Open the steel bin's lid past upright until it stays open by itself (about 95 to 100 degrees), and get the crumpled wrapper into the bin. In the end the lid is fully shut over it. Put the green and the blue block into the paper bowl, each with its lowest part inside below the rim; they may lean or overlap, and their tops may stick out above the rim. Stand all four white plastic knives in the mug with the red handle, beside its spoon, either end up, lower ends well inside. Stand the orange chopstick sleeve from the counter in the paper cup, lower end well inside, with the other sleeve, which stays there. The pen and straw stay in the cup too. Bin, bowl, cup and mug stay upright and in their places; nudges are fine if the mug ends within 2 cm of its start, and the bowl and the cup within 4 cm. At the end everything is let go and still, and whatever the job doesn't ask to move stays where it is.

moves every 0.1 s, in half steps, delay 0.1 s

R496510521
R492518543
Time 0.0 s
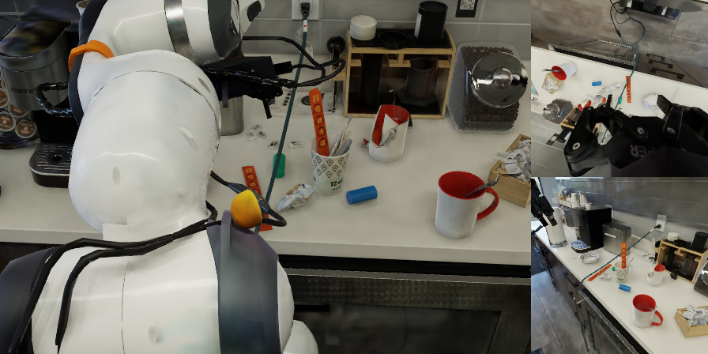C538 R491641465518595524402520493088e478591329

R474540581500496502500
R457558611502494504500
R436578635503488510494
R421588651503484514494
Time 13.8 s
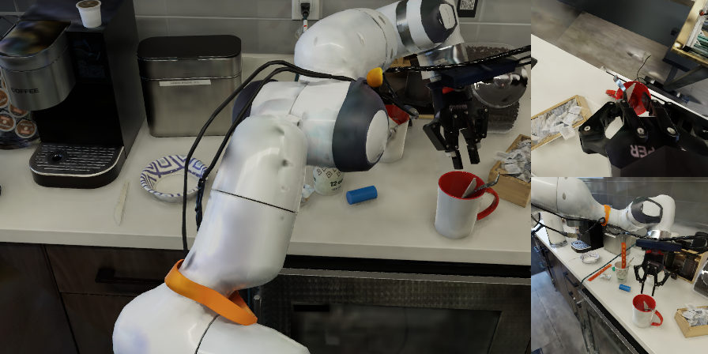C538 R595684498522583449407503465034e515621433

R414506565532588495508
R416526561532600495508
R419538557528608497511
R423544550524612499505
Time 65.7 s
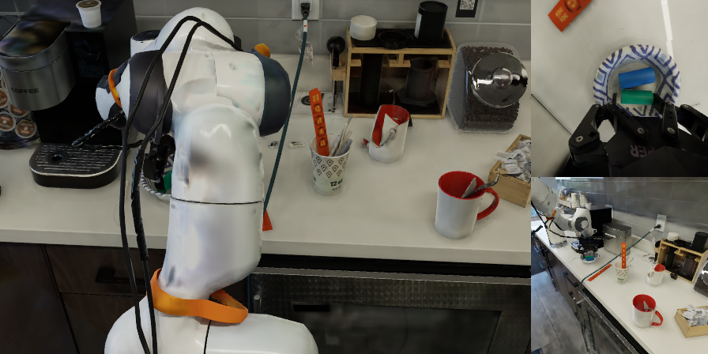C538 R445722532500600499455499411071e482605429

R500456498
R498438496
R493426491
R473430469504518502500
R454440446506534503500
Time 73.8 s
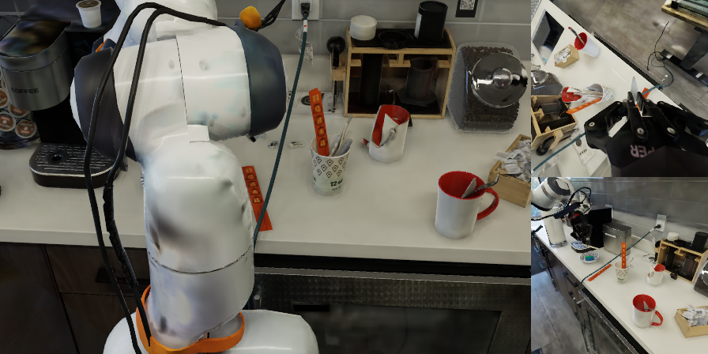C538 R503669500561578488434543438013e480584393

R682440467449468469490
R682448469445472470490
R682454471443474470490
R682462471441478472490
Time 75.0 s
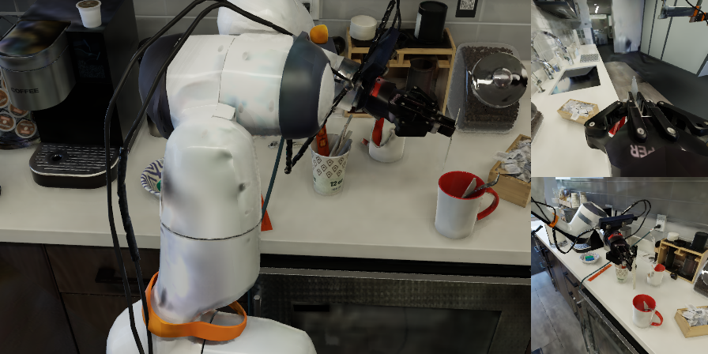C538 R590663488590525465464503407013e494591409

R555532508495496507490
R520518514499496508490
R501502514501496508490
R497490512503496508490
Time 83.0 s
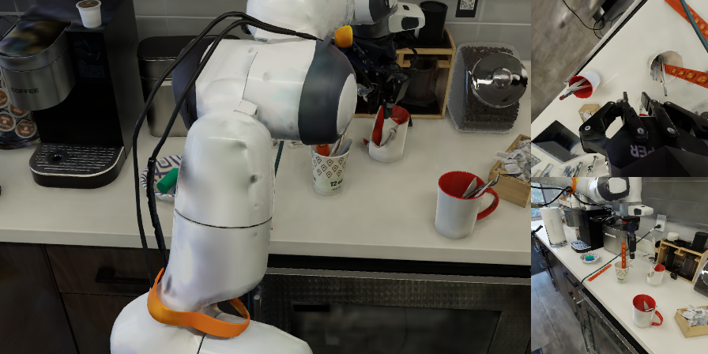C538 R556673523509600498438507578033e501596414

R470542559508538521500
R484534542503520514500
R493524531501512510500
R501512524503506508500
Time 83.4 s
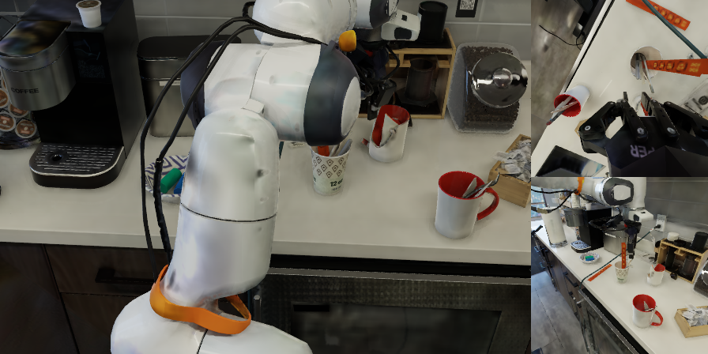C538 R552678528502600500450501586033e502599418

R502504520503504506500
R502504518503504506500
R502504518503504506500
R503506514501502506500
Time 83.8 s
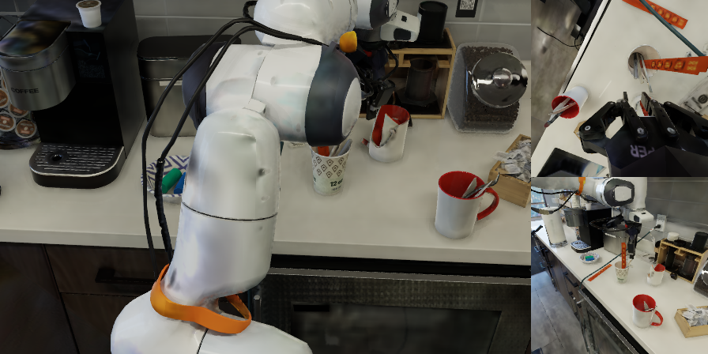C538 R552678529501600501451500587033e503600419

R503506510
R503504506
hold
hold
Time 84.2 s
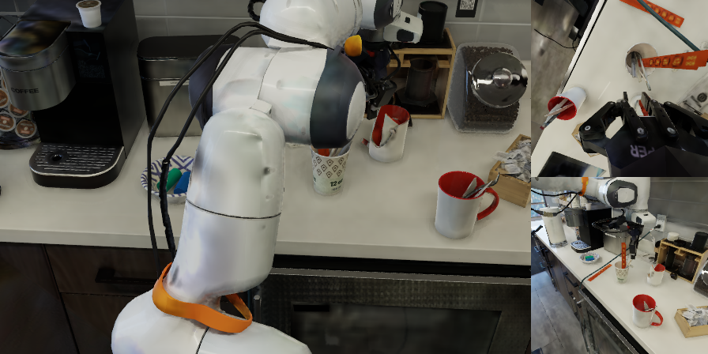C538 R552679530499600501452499588033e504601420

R496498498
R498498496
R498498496
R500500496
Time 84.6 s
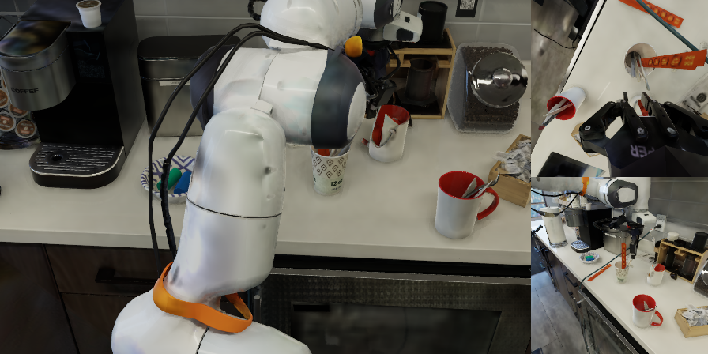C538 R552679531499600501451499587033e504602421

R500500496
R500500496
R500500496
R500500496
R498514496500496498500
R496530498500492498500
R496540498500490498500
R496546500502490498500
R499542506502492498500
R499536510504496498500
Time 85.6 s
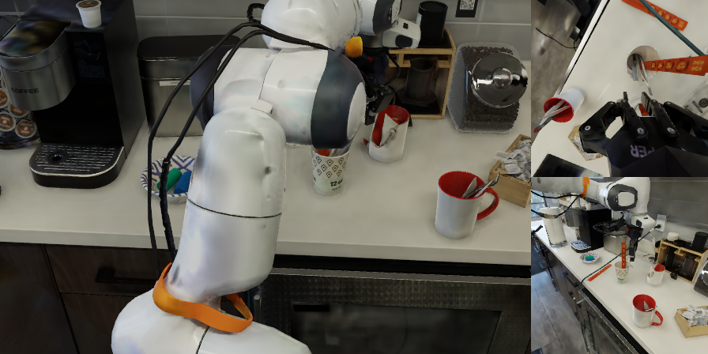C538 R551683530498600499448500586033e504602421

R496524517
R490516521
R486512524
R483508526
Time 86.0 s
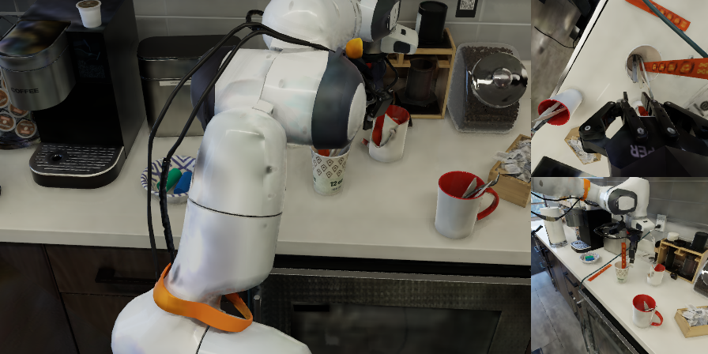C538 R550685530498600499447500585033e504602422

R481508528
R479510528
R479510528
R479510528
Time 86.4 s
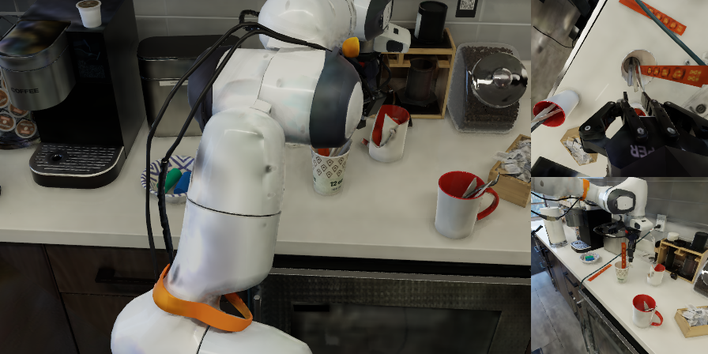C538 R546686532498600499446500584033e503602422

R486508524504502496500
R494508521504504496500
R502506518504504496500
R506506517504504496500
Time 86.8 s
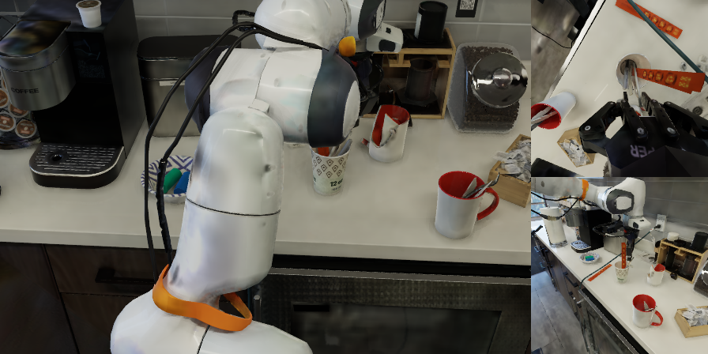C538 R544686533497600499446499584033e502602422

R506506517504504496500
R506506517504504496500
R505506514
R505504510
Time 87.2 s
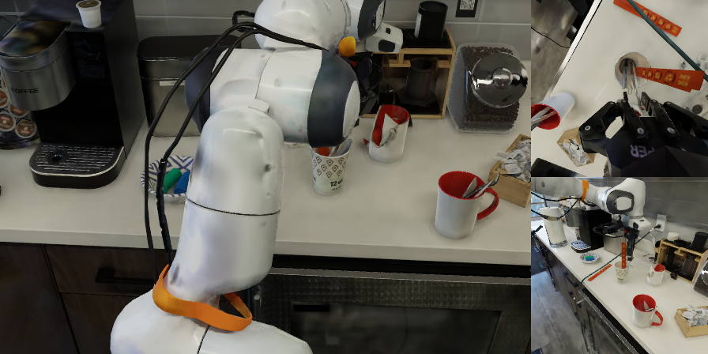C538 R544686534498600500447499585033e502603423

R505502506
R506500503
R506498499
R504498500
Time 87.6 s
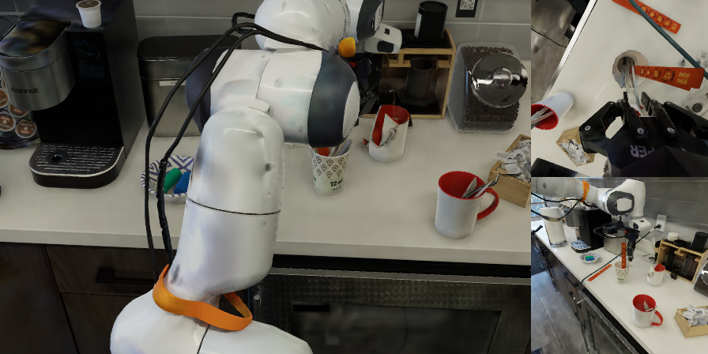C538 R544687535499600501447499585033e503603423

hold
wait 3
R493494493
R487488489
R492486479
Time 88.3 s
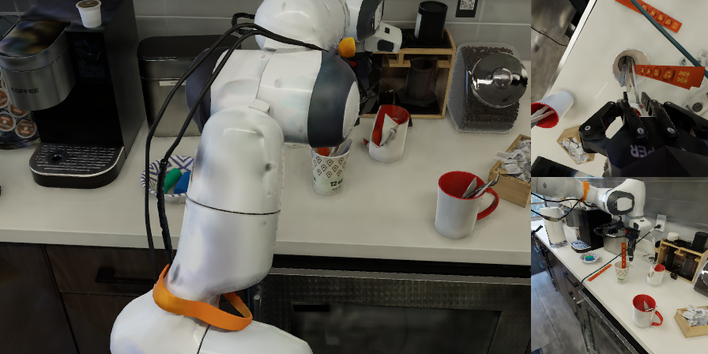C538 R544687535499600501447499585033e502603423

R497482470
R510484457
R521488448
R525500451
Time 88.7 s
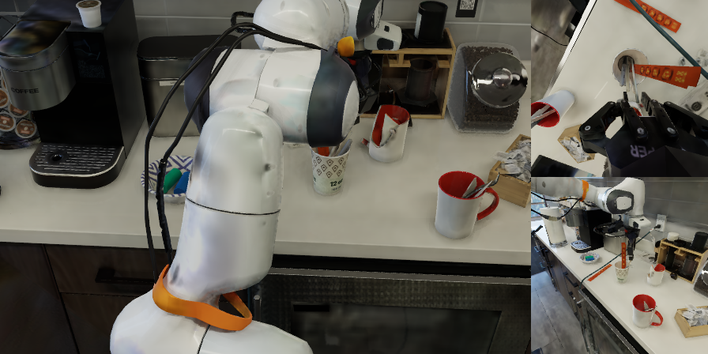C538 R545685534500600501448499585033e502603423

R528508463
R526514477
R523518488
R515514492
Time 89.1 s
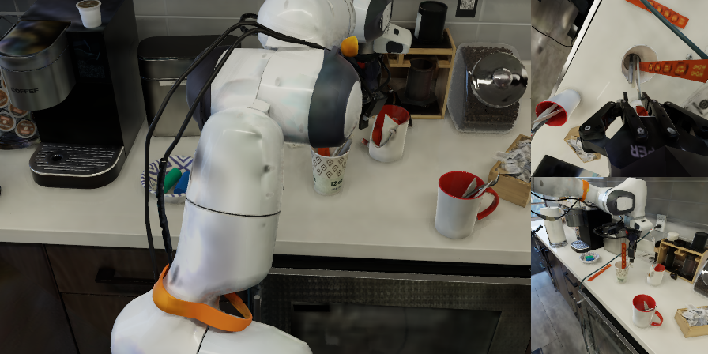C538 R549686532500600500449500586033e503602422

R510512495500494502500
R506506495502494502500
R504502496502494502500
R504500496
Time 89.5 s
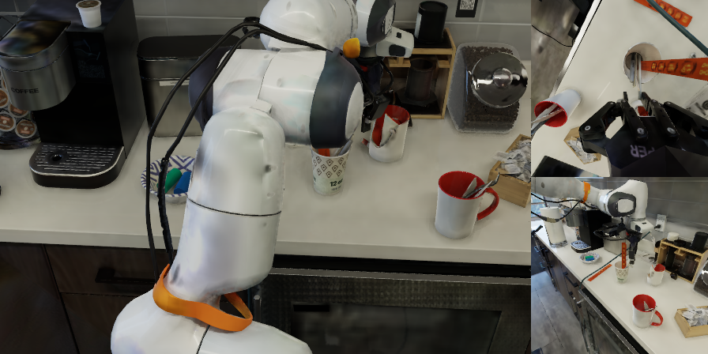C538 R550688532500600500449500586033e504603422

R504502496
R503502494
R501502494
R497502494
